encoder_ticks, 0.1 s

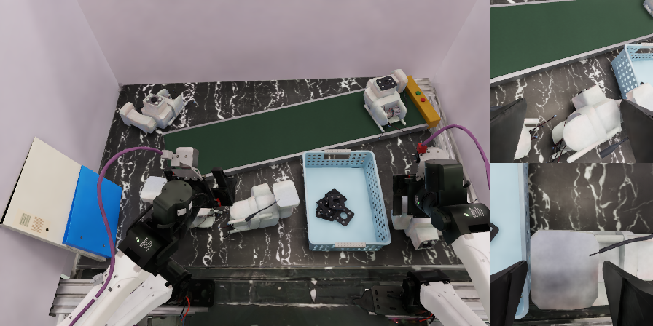R joints 8 45 43 -47 7 2, 214 -298 147, 66 -5 -75, 2 -100 9, 76. L joints -34 30 37 -25 -17 -24, 223 195 231, 92 -27 -28, -18 -93 31, 92. Camera -182 65 968, 52 7 -85, 5 -100 -5
2134,2557,2537,1510,2131,2074,76,1656,2385,2464,1768,1850,1777,92

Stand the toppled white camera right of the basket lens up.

2134,2557,2537,1510,2131,2075,71,1656,2385,2464,1768,1850,1777,92
